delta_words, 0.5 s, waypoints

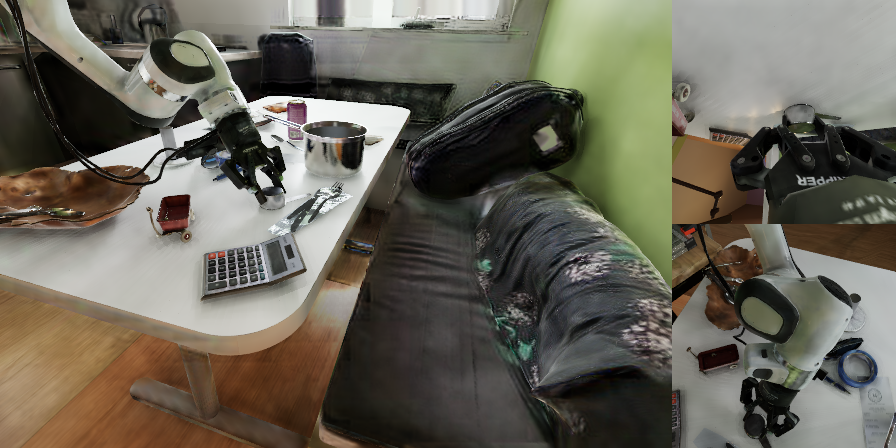R -124 296 614, 48 78 -39, 63 0 78, 50. Camera 318, 2 51 86, 100 -3 0

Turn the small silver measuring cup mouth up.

R left 2 up 8 away 1 tipleft 1 close 40
